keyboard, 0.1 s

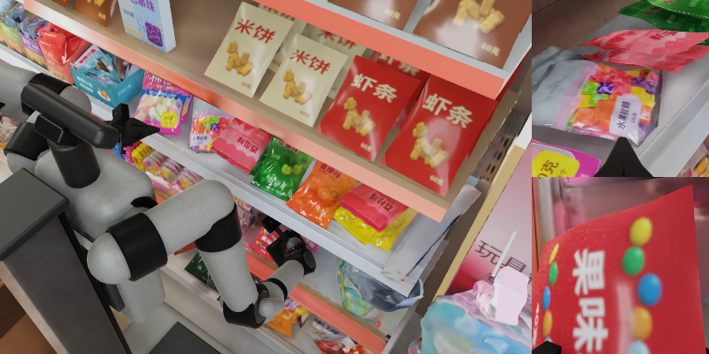R 30 1327 839, -42 76 49, 71 -5 70, 41. L -280 973 970, 94 21 27, 19 34 -92, 0. Camera 1365, 0 77 64, 100 0 0

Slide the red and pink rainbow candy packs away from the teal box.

R> d11 s8 x5
